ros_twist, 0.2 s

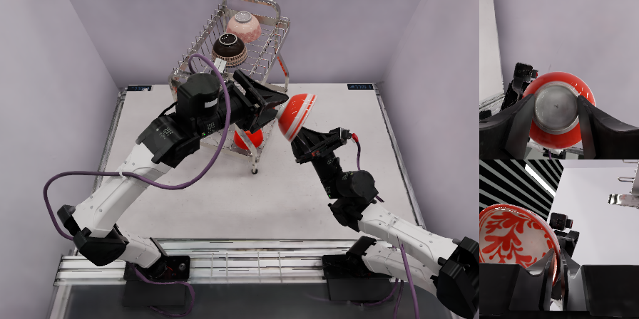R 240 -87 413, 76 44 48, 29 43 -85, 7. L 255 -42 478, 62 -76 -20, -2 -26 96, 51. Camera -177 25 969, 51 2 -86, 0 -100 -3

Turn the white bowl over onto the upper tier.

right_twist: {linear: {x: 0.000, y: -0.002, z: 0.001}, angular: {x: 0.04, y: 0.00, z: 0.00}}
right_gripper: {position: 0.000}
left_twist: {linear: {x: 0.001, y: -0.002, z: 0.001}, angular: {x: -0.02, y: 0.01, z: 0.00}}
left_gripper: {position: 0.035}
